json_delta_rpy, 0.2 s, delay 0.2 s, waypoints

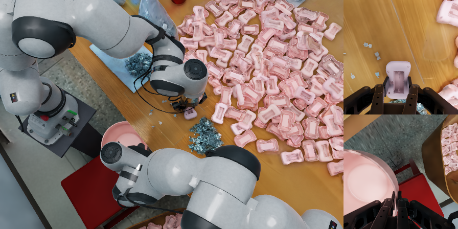R -47 118 -70, -1 0 -100, -77 -63 1, 8. L 283 21 45, 0 0 -100, 79 -61 0, 42. Camera -61 -114 1125, 25 16 -96, 53 -85 0

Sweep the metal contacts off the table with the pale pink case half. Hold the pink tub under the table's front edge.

{"right": {"position": {"x": 14.6, "y": -1.7, "z": -16.0}, "rotation": {"roll": -0.2, "pitch": -0.8, "yaw": -2.2}, "grip": 0.01}, "left": {"position": {"x": 0.7, "y": -0.7, "z": 0.5}, "rotation": {"roll": 0.1, "pitch": 0.2, "yaw": 0.0}, "grip": 0.02}}
